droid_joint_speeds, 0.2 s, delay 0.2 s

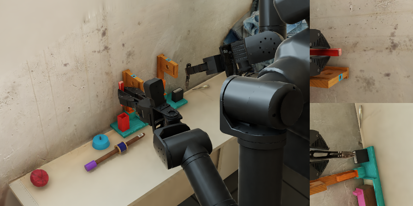R joints -124 -1 152 -141 2 75 34, 475 -69 156, 81 -4 -59, 13 98 12, 19. L joints 16 15 -7 -131 14 26 16, 510 196 167, 99 0 -17, 0 -100 1, 14. Camera -318 775 904, 60 -51 -61, -65 -76 0

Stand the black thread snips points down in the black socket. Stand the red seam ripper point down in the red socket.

[0.13, 0.00, 0.15, 0.25, 0.72, -0.16, 0.47, 1.00, 0.00, 0.00, -0.01, 0.01, 0.00, -0.01, 0.00, 1.00]
